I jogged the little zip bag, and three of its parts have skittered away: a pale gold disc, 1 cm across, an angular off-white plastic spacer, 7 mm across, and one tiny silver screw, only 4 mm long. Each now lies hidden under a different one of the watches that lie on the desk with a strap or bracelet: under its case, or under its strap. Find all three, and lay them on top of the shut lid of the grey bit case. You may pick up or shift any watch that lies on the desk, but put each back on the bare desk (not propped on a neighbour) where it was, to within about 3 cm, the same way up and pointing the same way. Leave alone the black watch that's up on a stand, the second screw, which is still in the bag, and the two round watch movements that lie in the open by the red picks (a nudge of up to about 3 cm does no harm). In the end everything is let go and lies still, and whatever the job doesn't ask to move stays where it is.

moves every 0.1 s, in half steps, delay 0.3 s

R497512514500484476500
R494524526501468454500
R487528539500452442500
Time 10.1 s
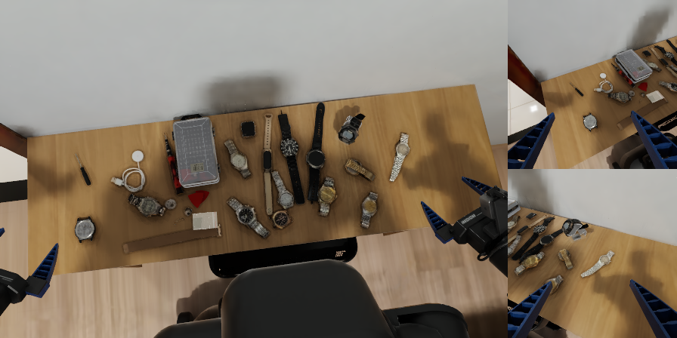C578 R599723283460557572587499549101e598695178 L398695259523560577596499472101e409684158

R487534543499444434500e576458556
R485532545497438434500e583446568
R485538541493434437500
R487536545490430443500
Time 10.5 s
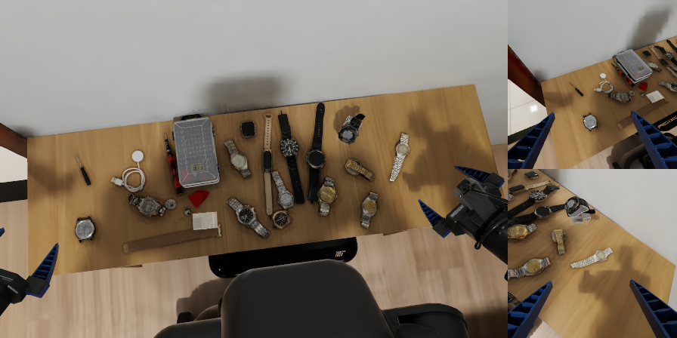C578 R599729290467572561561466572101e607691186 L398695259523560577596499472101e409684158

R487536545490428447500
R489536545488426451460
R489536543486424453460e532426629
R492534548483424457460e514430635
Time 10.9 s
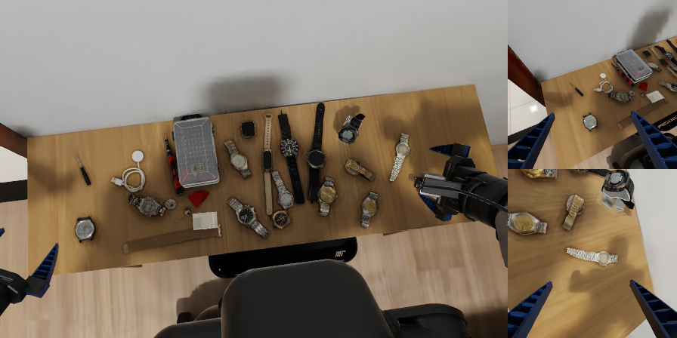C578 R597737299477588542499457590101e620680205 L398695259523560577596499472101e409684158

R494534548481422460478
R492530552480422468491
R488528553478422474500
R485524545481438483500e450502601
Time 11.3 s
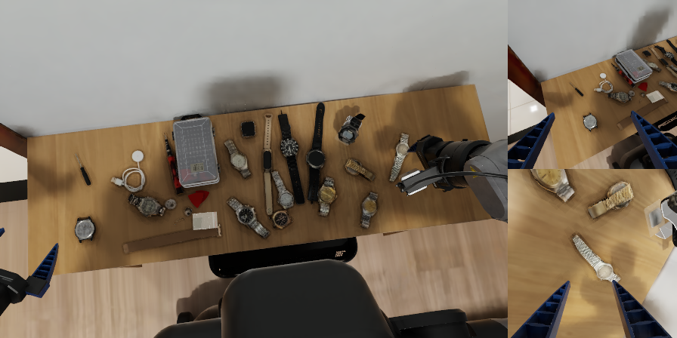C578 R595747308491598516432482571047e622671233 L398695259523560577596499472101e409684158

R483516539485452489500e456492579
R496506522492474493500
R495500510
hold
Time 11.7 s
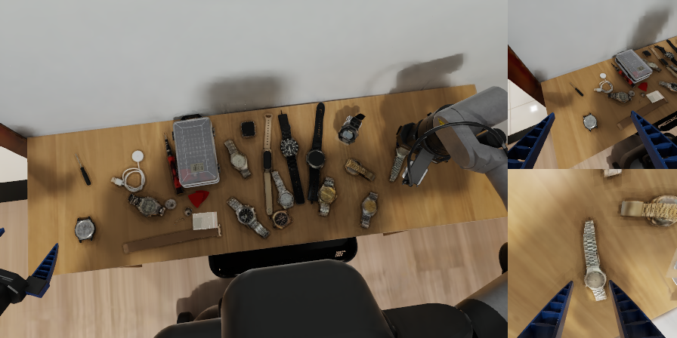C578 R594752315499600501408499538046e615672249 L398695259523560577596499472101e409684158

hold
hold
hold
R498516500
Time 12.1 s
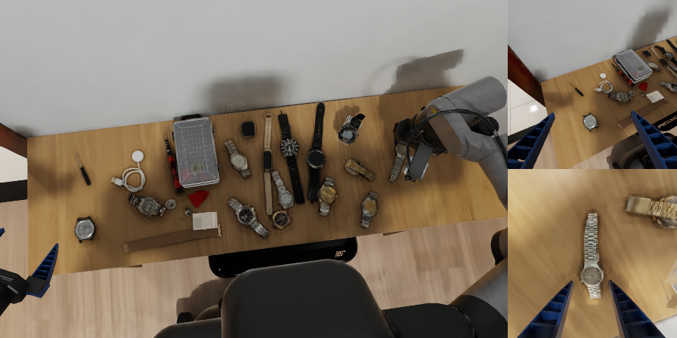C578 R593752316500600500407500536046e613672253 L398695259523560577596499472101e409684158

R498532498
R498536496
R500532496e497492508
R500518498500500500477e501480508
R508504501500500496477
R504500502500500498488
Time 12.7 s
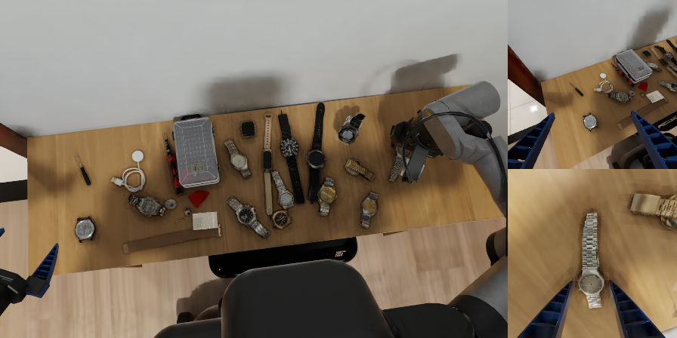C578 R592758316498600500407498536046e612673253 L398695259523560577596499472101e409684158

R502500500500500500490
R500500500500500500490
R500500500500500500490
R510488505
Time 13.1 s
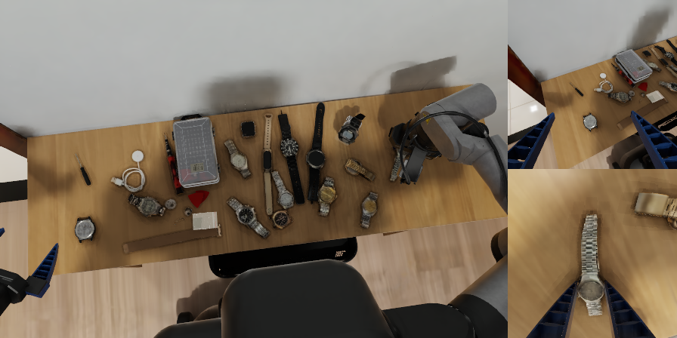C578 R593759316500600500407500536034e612671254 L398695259523560577596499472101e409684158

R519474509
R540472523
R554478530
R544486523e497476516
R525492516e497478514
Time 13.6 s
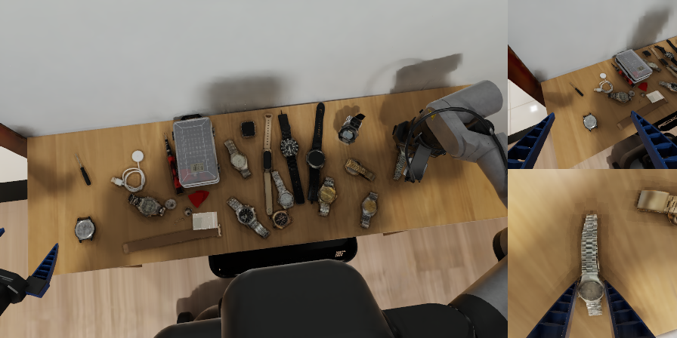C578 R597755318500600500406500535034e612669255 L398695259523560577596499472101e409684158

R517496509
R508498505
hold
hold
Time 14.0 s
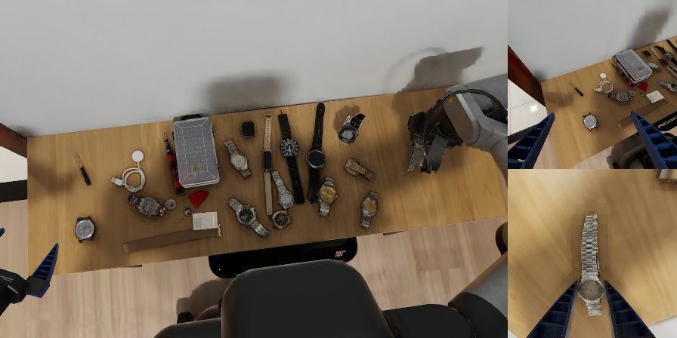C578 R604754321500600500407500536034e611667257 L398695259523560577596499472101e409684158

hold
R477494490
R455490479
R450508470
R452528468
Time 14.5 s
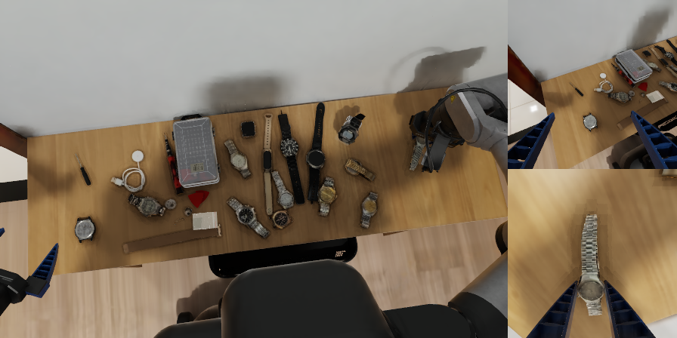C578 R600753320500600501407499536034e612667256 L398695259523560577596499472101e409684158

R472534478
R489528491e498500504
R500516498500502500514e500490506
R504502500500502498509
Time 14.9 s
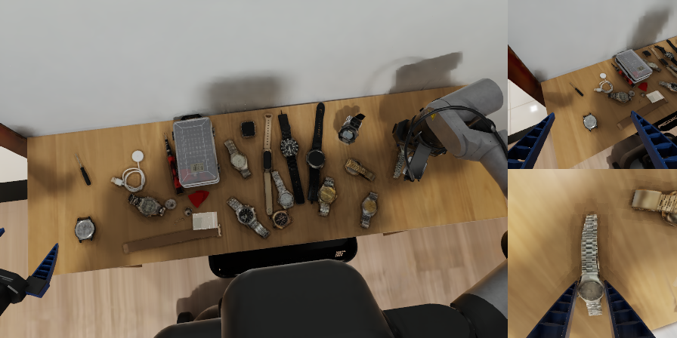C578 R592758315500600500406499535034e613666255 L398695259523560577596499472101e409684158

R504500498
hold
hold
hold
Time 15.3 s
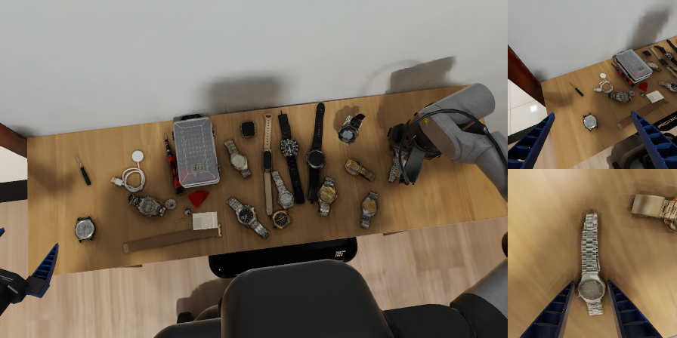C578 R592759315500600501407500536042e613666256 L398695259523560577596499472101e409684158

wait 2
R500478498
R500454498
R474450468502496500508
R449460430502494500508
R433486399500490502505
R430502390500490502500
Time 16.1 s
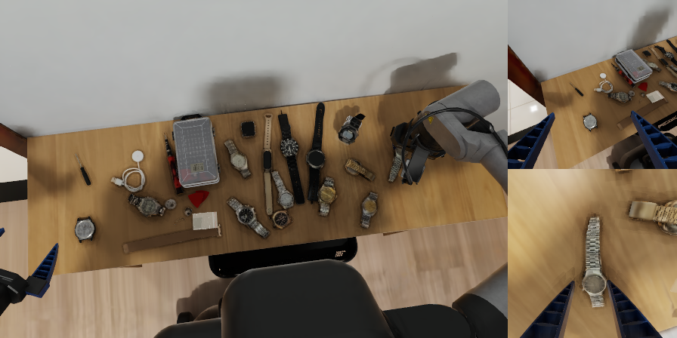C578 R589751310501600501407500536047e616661252 L398695259523560577596499472101e409684158

R432510393498490500500
R437510401498490500500
R453506426498492502500
R466504445498494502500
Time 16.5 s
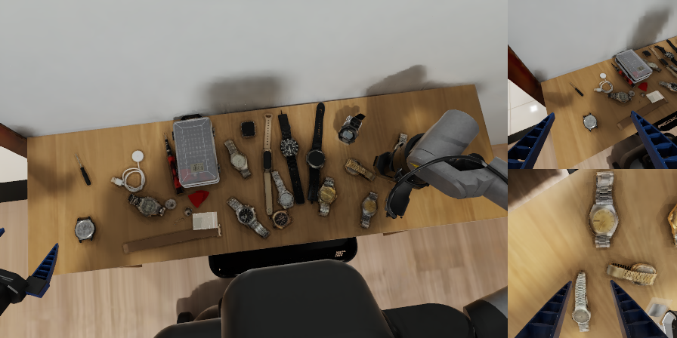C578 R577751291500600501405500532050e620657247 L398695259523560577596499472101e409684158

R484502475
R495502490
hold
hold
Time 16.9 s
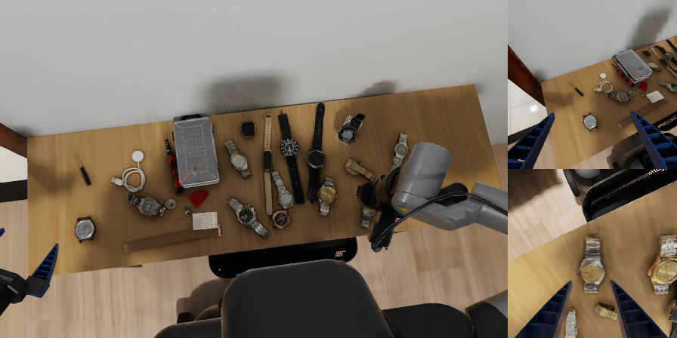C578 R570751280500600500404500528050e621657245 L398695259523560577596499472101e409684158

R500520500
R500538500
R496536496
R496526498
R498514500500500500478
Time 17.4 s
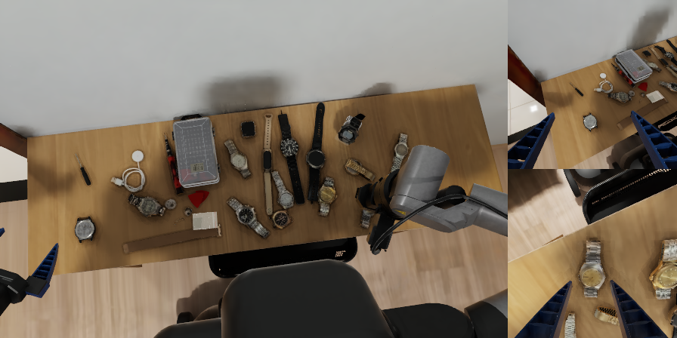C578 R570755280500600501404500528050e621659246 L398695259523560577596499472101e409684158

R498506500500500500478
R498502500500500500488
R498502500500500500490
R498502500500500500490
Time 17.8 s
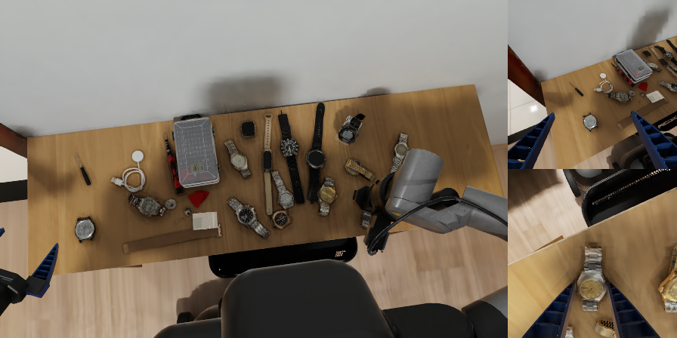C578 R570758280500600500404500528038e620661246 L398695259523560577596499472101e409684158

R498502500500500502490
R491486507
R487470515500500500490
R471466536
R456472547
R461482543
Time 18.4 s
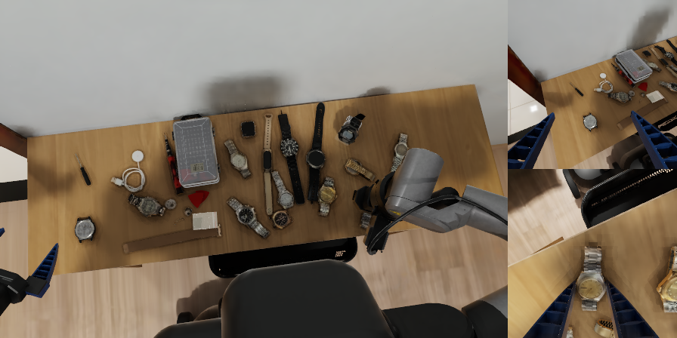C578 R569755281501600499404501528038e618662248 L398695259523560577596499472101e409684158

R474488532
R487494517e489490519
R493496508e495486512
R500498504
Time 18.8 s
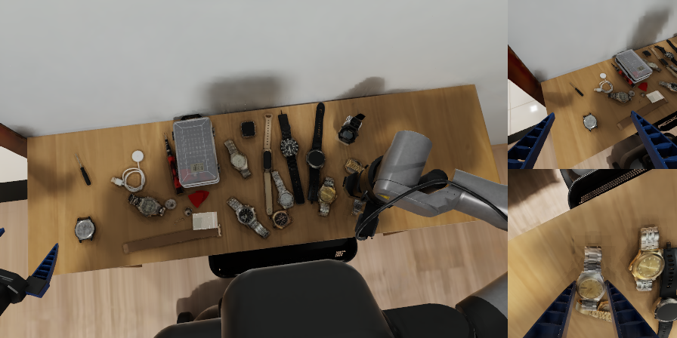C578 R563752288501600500404501528038e616663252 L398695259523560577596499472101e409684158

hold
hold
R498498504
hold
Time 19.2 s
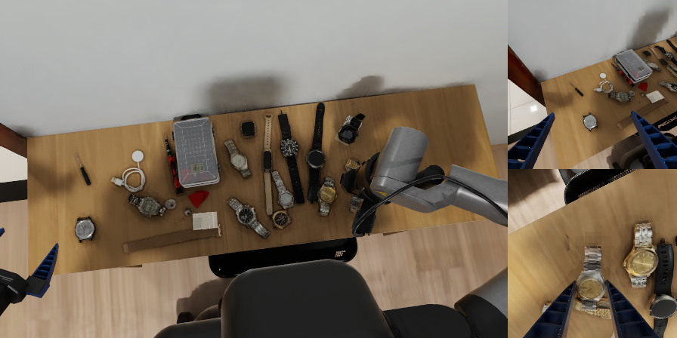C578 R562752288500600500404500528038e615663254 L398695259523560577596499472101e409684158

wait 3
R515506483
R531512464
R542522455498498498490
R540528455
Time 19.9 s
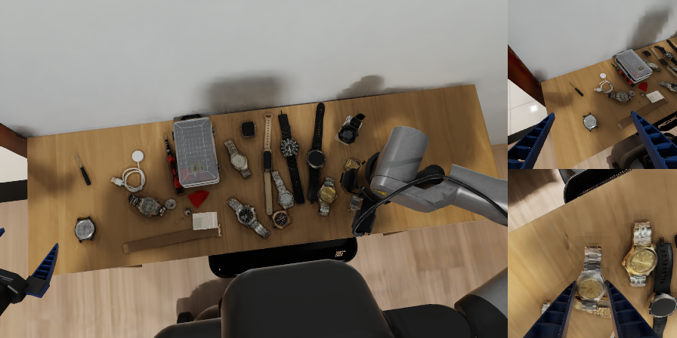C578 R562752288499600501404499528038e616662253 L398695259523560577596499472101e409684158

R524526470
R513524485
R502514496500500500514
R500506496500500500509
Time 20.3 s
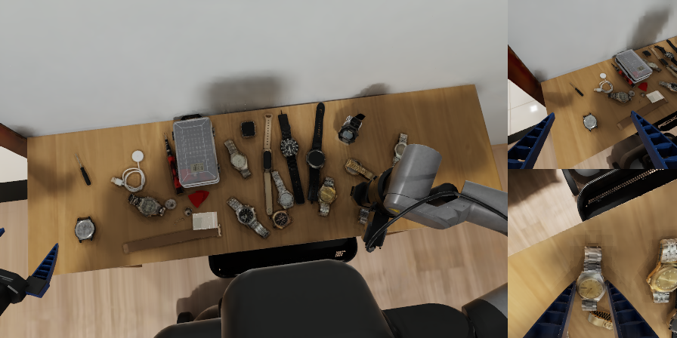C578 R569757281500600501404500527038e619660248 L398695259523560577596499472101e409684158

hold
R500502496
R500502496
R500502496
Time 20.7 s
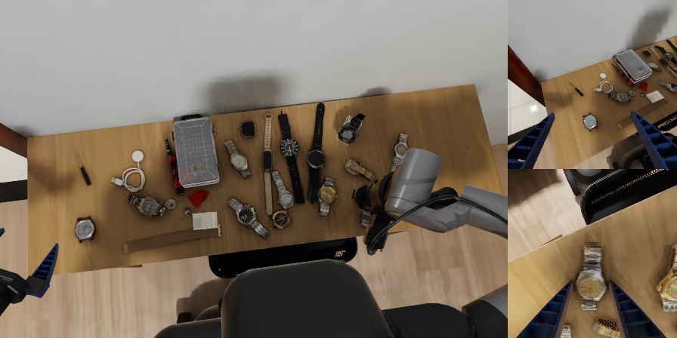C578 R569758281500600501404500527047e620660247 L398695259523560577596499472101e409684158

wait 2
R500480498
R500462500
R496460528502468498500
R490468547502438500500
R483482561502428500500
R483494565502422500500
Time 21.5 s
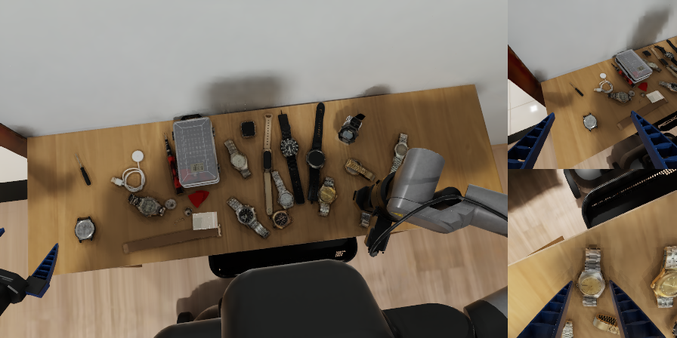C578 R569753281501600500401501516047e619658248 L398695259523560577596499472101e409684158

R479498563500420500500
R483498563500420500500
R484500559500426500500
R486500555500432500500
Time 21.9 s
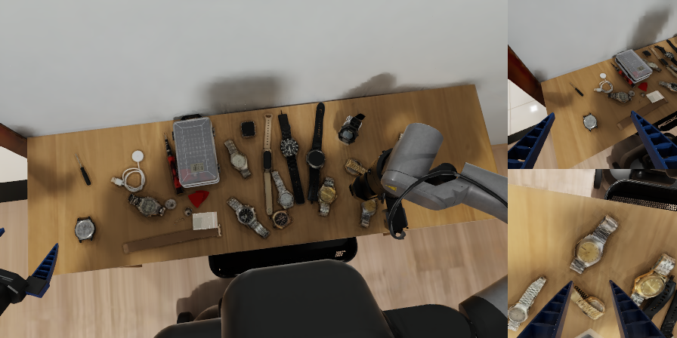C578 R566752293500600500409500458047e615660254 L398695259523560577596499472101e409684158

R487498541500448500500
R492498531502464500500
R495500516500482500500
R498500506e495490508
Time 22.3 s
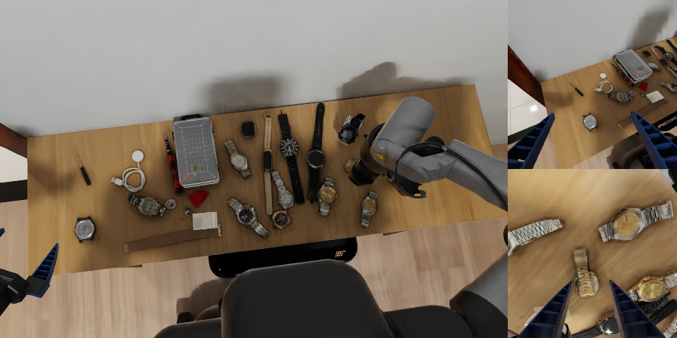C578 R563752303500600500442500419047e610662260 L398695259523560577596499472101e409684158

Re500488504
R504496504
R504496502
R504498502
